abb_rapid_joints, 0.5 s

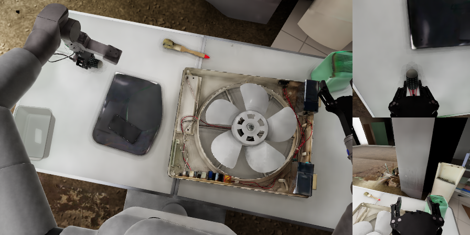R joints -16 28 28 -126 27 40 24, 464 -333 314, 93 25 -26, 26 -97 -1, 70. L joints -84 39 128 -47 -23 -5 -57, 507 402 24, 0 0 -100, -99 13 0, 31. Camera 159 20 1019, 20 4 -98, 19 -98 0
T_ROB_R: MoveAbsJ [-15.9,27.9,28.5,-126.1,27.2,40.4,24.2], vmax, fine, tool0;
T_ROB_R: g_MoveTo 70.2;
T_ROB_L: MoveAbsJ [-83.8,38.6,127.7,-47.3,-23.2,-5.5,-56.6], vmax, fine, tool0;
T_ROB_L: g_MoveTo 31.0;

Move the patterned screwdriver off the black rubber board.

T_ROB_L: MoveAbsJ [-82.9,38.0,127.6,-46.0,-23.4,-6.1,-56.4], vmax, fine, tool0;
T_ROB_L: g_MoveTo 22.8;
